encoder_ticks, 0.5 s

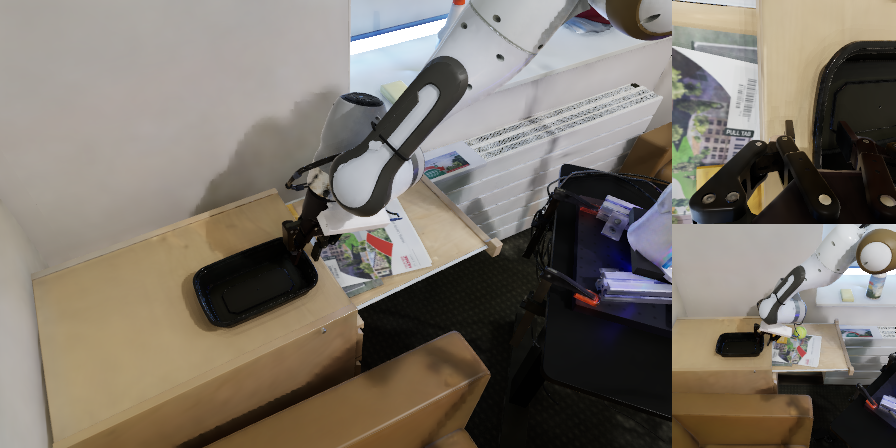R joints 20 46 1 -104 39 166 23, 653 238 32, 22 25 -94, 61 72 34, 46. Camera 376 780 762, 25 -64 -72, -93 -36 0
2277,2576,2057,859,2487,3933,2308,46

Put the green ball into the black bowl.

2299,2421,1895,755,2331,3748,2369,72
